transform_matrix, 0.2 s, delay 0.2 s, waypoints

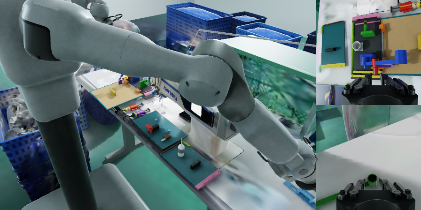R 594 -747 29, 61 -35 -71, -51 -86 -1, 35. L 454 331 149, 24 -24 -94, -97 1 -25, 21. Camera -124 -763 711, 50 65 -58, 80 -61 0
right matrix: 0.608 -0.511 0.607 0.594 -0.373 -0.860 -0.350 -0.747 0.701 -0.014 -0.713 0.029; gripper: 0.035
left matrix: -0.067 -0.967 0.244 0.454 -0.971 0.007 -0.238 0.331 0.229 -0.253 -0.940 0.149; gripper: 0.021

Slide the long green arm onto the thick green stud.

right matrix: 0.608 -0.516 0.603 0.599 -0.365 -0.857 -0.364 -0.751 0.705 0.001 -0.709 0.023; gripper: 0.034
left matrix: -0.061 -0.967 0.248 0.455 -0.972 0.000 -0.236 0.331 0.228 -0.255 -0.940 0.148
